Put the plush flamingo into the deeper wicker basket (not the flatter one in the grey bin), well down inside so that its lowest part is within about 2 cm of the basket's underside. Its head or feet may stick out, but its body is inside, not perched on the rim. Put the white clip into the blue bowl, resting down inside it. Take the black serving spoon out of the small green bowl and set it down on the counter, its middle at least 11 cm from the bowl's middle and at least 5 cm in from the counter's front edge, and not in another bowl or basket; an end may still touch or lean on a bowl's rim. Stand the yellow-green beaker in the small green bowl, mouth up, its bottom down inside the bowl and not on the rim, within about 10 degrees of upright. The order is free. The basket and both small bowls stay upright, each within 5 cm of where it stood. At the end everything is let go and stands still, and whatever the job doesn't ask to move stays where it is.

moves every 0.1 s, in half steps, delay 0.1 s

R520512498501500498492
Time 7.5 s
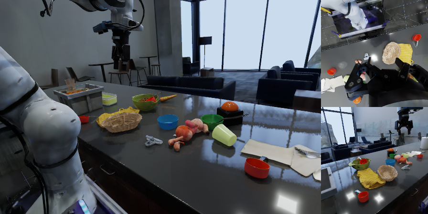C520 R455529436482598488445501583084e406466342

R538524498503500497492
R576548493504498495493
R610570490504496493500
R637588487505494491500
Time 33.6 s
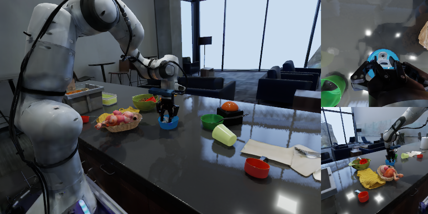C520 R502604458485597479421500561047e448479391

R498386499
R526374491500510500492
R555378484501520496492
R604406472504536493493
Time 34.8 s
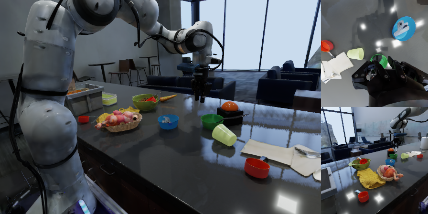C520 R550573446495600497465501594038e455478383

R690514495512560486500
R690522495512560486500
R691528496512560486500
R672550503510552488500
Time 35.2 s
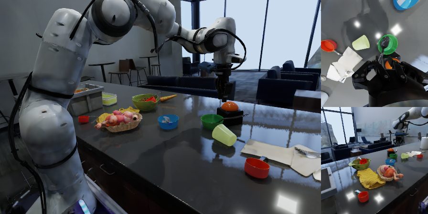C520 R576572441503600504496497600038e467487386

R654570509509544489500
R607580519505530494500
R569578527503518497500
R540556531501508498500
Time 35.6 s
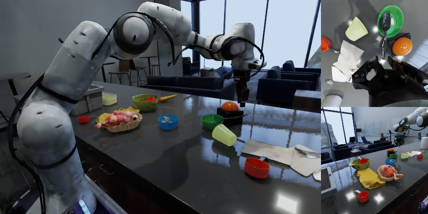C520 R595580438509599506517492598038e478499388

R522532529
R513514524
R509508521
R506508518
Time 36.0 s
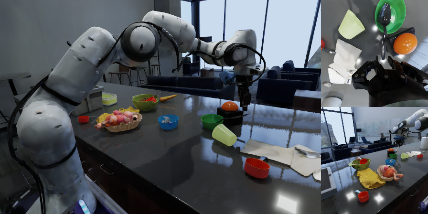C520 R598584439510599506519492598038e481504389

R504512517
R503514513
R501514508
R497508503
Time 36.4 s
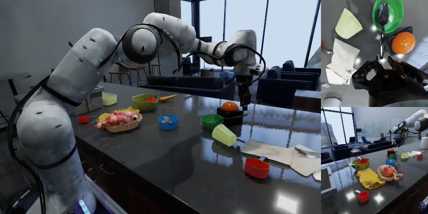C520 R599585441511599508519491598038e482506389

R497502500
R494496498
R494494498
R494496498
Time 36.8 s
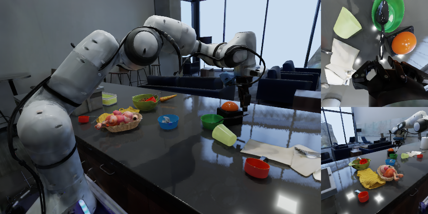C520 R600586442510599507519491598038e482507390

R494498498
R496498499
R497498497
R497498497
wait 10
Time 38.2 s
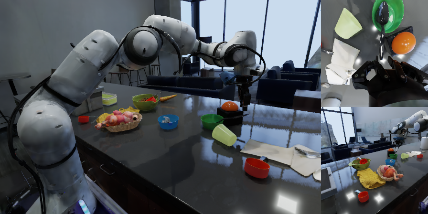C520 R599585441510599507519492598038e482507390

hold
hold
hold
hold
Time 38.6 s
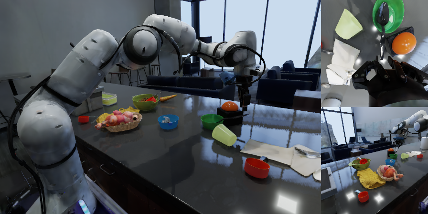C520 R599585441510599506519492598038e482507390

hold
R502520504
R502538507501496498500
R505552509
R512560510
R519556511
R522550511501496496500
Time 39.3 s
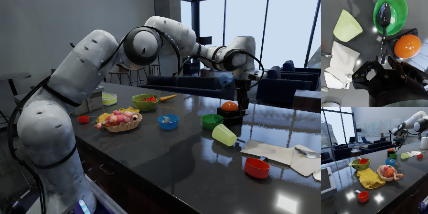C520 R597591441508600506520492598038e482507390

R522536511502496494500
R522522511502496494500
R522514511502496494500
R522510511502496494500
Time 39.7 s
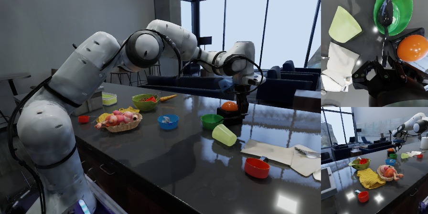C520 R597595441507600506520493598038e483509391

R522510511502496494500
R522510511502496494500
R521510510502496494500
R515508507
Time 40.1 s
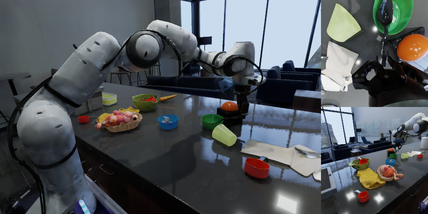C520 R598596442509599506519492598038e483509391

R512506505501498498462
R507502501500500500462
R506500500500500500464
R500498497500500500473
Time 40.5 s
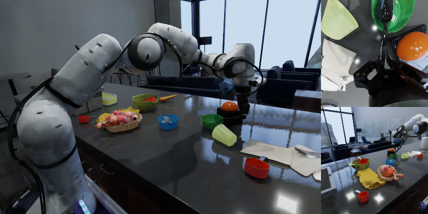C520 R600597443510599507518491598023e484511391

R498498496499500502481
R497500497499500502481
R496488492499500502481
R493476486
R491456482
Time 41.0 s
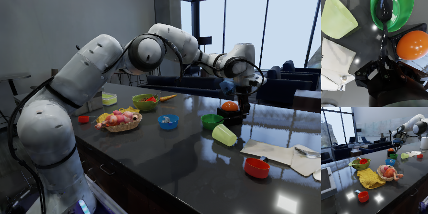C520 R601596443511599507518491598019e484511391

R487438476
R481412473
R476394472
R477400475
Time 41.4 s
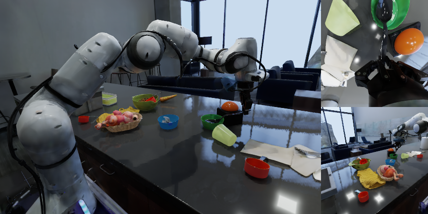C520 R602589441512599508518490598019e484509390

R477416478496500505490
R478448479496500505490
R480476480493500505490
R481492482493500505490
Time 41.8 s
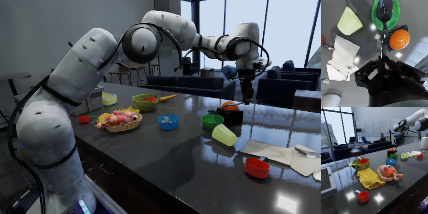C520 R601577441512599509517489598019e482505388

R483498483493500505490
R484496484495500503490
R484496484495500503490
R486496486495500503490
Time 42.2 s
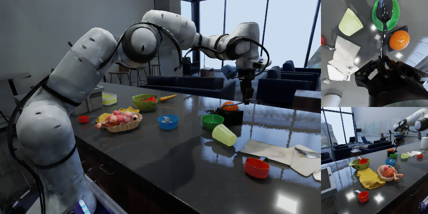C520 R601577440511599509518489598019e482505388

R487494487
R491494489
R492496494
R494498498
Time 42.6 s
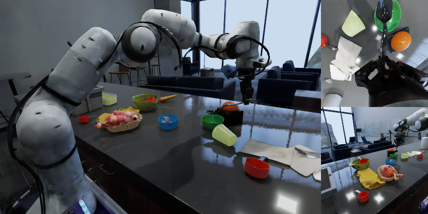C520 R600577439510599507517491598019e482504388

R496500499
hold
R499502504
R500502503
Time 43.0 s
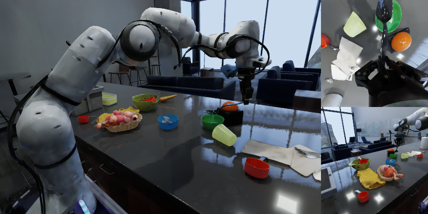C520 R599577438510599507517492598019e481503388

hold
hold
R504500501
R504500501
R504500501
R504500501
R504500501
R504500501
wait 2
R481492495502504501490
R461484488503506505490
R417474475506512515490
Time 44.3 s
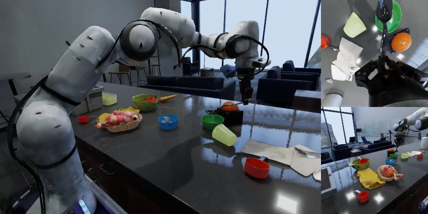C520 R599577438509599507518492598019e481503388

R377466462510516522490
R340472452512520529490
R309482444516522534490
R294514444518522538490
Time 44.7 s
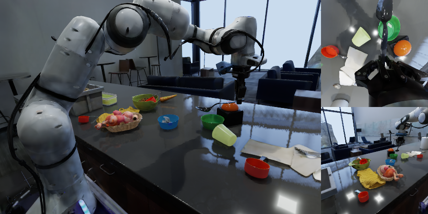C520 R589573434504600507524492597019e475493385

R291542444518522538490
R304578450517522535490
R324602457517522530490
R351612466516520524490
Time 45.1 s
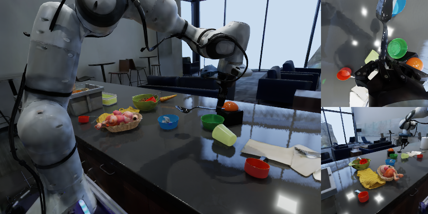C520 R559580423484598514536493593019e462479377

R368612473516518518490
R408602485514512512490
R441590495513508506490
R472570505512506502490
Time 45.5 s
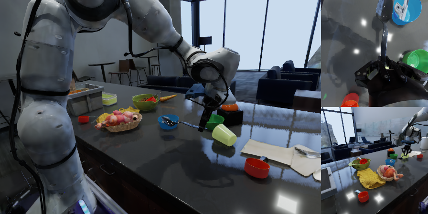C520 R542597418475595518544495590019e458476374

R494556510511504499490
R508546512510502498490
R514542514508502496490
R517530514507502498490
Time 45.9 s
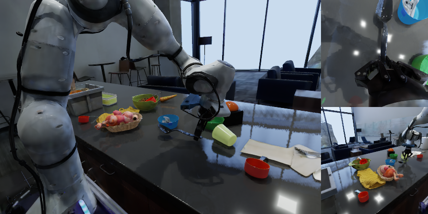C520 R536607417474594520546494589019e459477375

R517518514508502499490
R517508514508502499490
R520502514510502498490
R520500514508502496490
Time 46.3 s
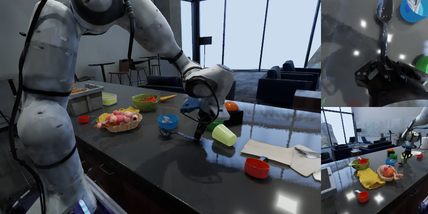C520 R536610417473594520546495589019e460478376

R520500514508502496490
R517500511507500498490
R512502507
R509502505
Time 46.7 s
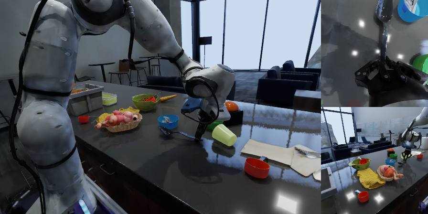C520 R537610418475594523546491588019e460478376

R506502502
hold
hold
hold
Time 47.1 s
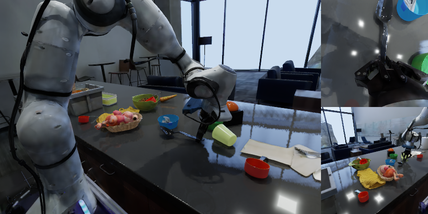C520 R539611418475594523546490588019e461479376

hold
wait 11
R497498500500500500520
R497498500500500500520
R497498500500500500520
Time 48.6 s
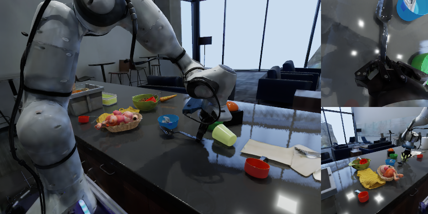C520 R539611419475594523546490588022e461479376

R497498500500500500512
R497476500
R496456499
R507426498491508495540
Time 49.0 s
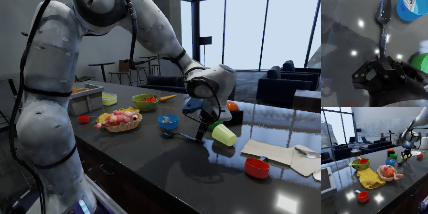C520 R539610419475594524546490588038e461478376

R519404493482516487540
R536410491465526476540
R546424492455534467536
R556446495448542459527
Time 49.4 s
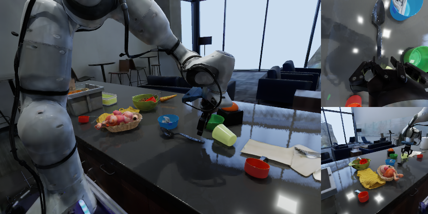C520 R543598418483597517552494585061e456475374

R565462497446544455519
R571472497448546453511
R576474496447546451500
R583478497447544451500
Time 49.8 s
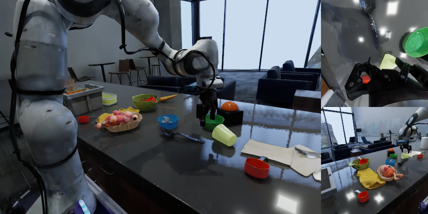C520 R550591416504599490569504572084e451473376

R588482498447544451500
R582496498449542455500
R581504500451538459500
R567520501462528468500
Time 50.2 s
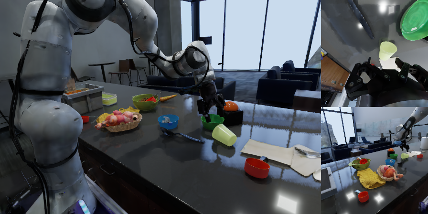C520 R559588415520591465584503555084e452476384

R554530504471518476500
R539524504482510485500
R529512503488506490500
R522498502491502492500
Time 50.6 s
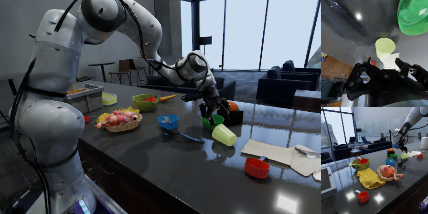C520 R564592415524584452589501546084e455483392

R517490504492500494500
R512490505492500494500
R510494506492500494500
R508498506494500495500
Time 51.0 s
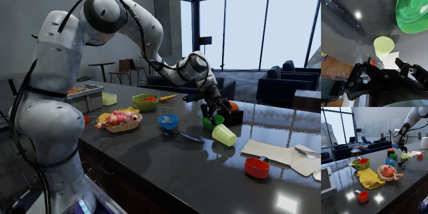C520 R566592414524584451589500545084e456484393

R506502505
R504502501
hold
hold
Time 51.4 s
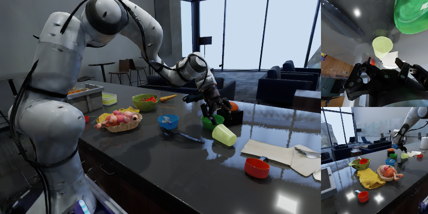C520 R567592415526582449589500545084e456485395

hold
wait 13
R499520502502498501500
R500540503503496503500
R503560503
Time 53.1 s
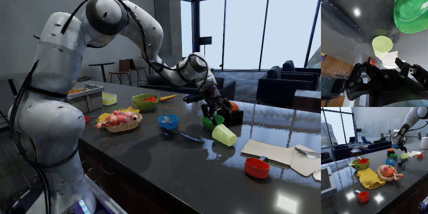C520 R567592415526581448589500545084e456485395

R507574504
R512578505
R515576504
R515566504
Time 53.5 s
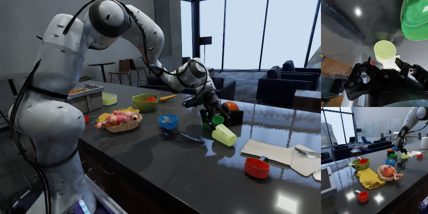C520 R566599415526581448589502546084e457487397

R515556507
R513542506
R512530507507500498500
R510524506507500498500
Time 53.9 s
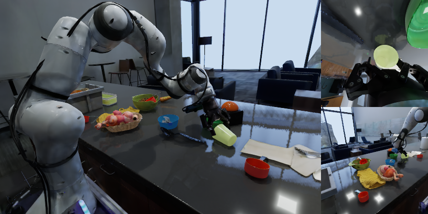C520 R566604414526581447588502547084e459489399

R509520505507500498500
R509520505507500498500
R509520505507500498500
R509520505507500498500
R509520505507500498500
R507518504504500498460
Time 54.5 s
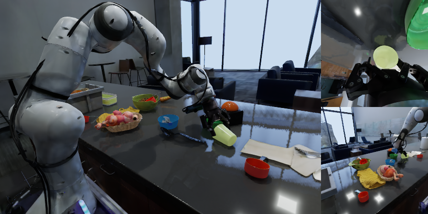C520 R566605415526581448588502547084e459490399

R504514501503500500460
R503508503502500501460
R500500503502500501460
R500498503502500501460
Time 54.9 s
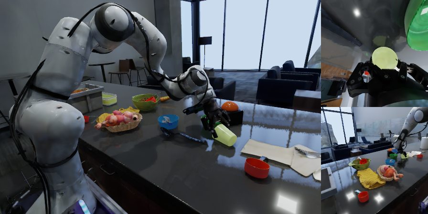C520 R567607415527582449588500547074e460490399

R500498503502500501460
R500498503
R500498503
R500498503
R499498504
R499498504
R497498503
R497472503
R499448502
R498406514514506502490
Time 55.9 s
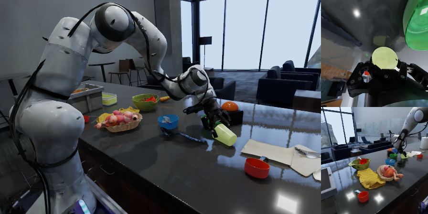C520 R567606415527582450588500547074e460490399

R492370525527514505490
R488366539548522509490
R485378552561528512490
R481404560569530514490
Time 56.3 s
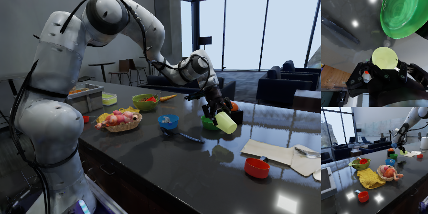C520 R568594421525588460591492541074e457485393

R481430563572532514490
R485456568573532512490
R488476571575532510490
R485494571576532509490
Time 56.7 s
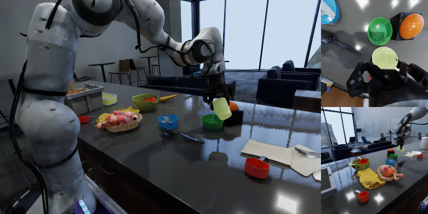C520 R568579432515599495597486519074e456478383

R483504570576534509490
R482512568574534508490
R480516567574534508490
R480520561569532508490
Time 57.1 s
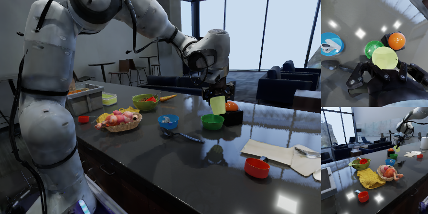C520 R568578446514591539599488491074e457477379

R481522554563528509490
R485520540547522506490
R491520529534516503490
R494518516517510501490
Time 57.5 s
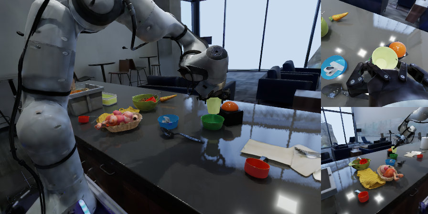C520 R567579455518575563597498475074e458477377

R495516509507504501490
R495514503
R496514502
R494514500
